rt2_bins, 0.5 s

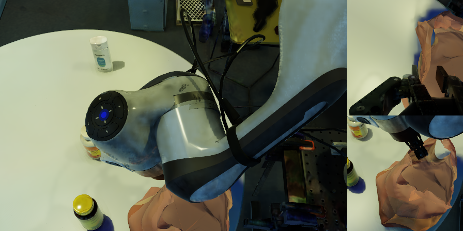R 481 83 101, -29 -18 -94, -57 82 2, 31. Camera 473 395 815, 4 -54 -84, -100 -7 0

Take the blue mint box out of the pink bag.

0 127 126 129 133 126 129 255
